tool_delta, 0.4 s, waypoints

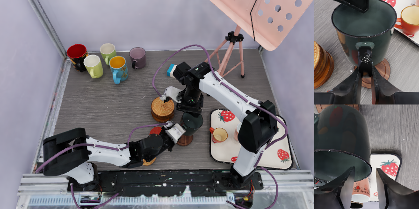R 142 805 429, -8 100 -2, 18 3 98, 33. L 71 835 350, 74 23 64, 62 13 -77, 14. Camera 951, -2 86 50, 100 2 0

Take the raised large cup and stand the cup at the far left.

R500500500500500500501 L513501501500506498486
